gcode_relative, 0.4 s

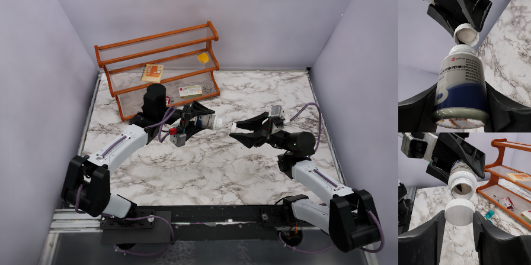R 231 -85 292, 25 93 26, 97 -25 0, 39. L 267 -2 291, -24 -97 -5, -47 16 -87, 49. Camera -155 47 962, 49 -2 -87, -1 -100 1

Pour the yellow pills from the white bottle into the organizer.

T1 G91 G1 X0.1 Y2.7 Z1.4 A0.0 B0.0 C0.0 S24.6
T2 G91 G1 X0.0 Y0.0 Z0.0 A0.0 B0.0 C0.0 S35.3
